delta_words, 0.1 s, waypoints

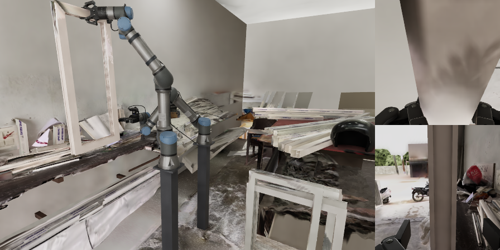R -531 336 1692, -50 -1 -87, -87 1 50, 88. L -670 -401 1467, -100 1 -1, 1 100 1, 52. Camera 600, 0 21 98, 100 0 0

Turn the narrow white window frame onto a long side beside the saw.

R left 4 down 12 near 2 ccw 1 L right 4 up 5 away 2 tipleft 1 close 40
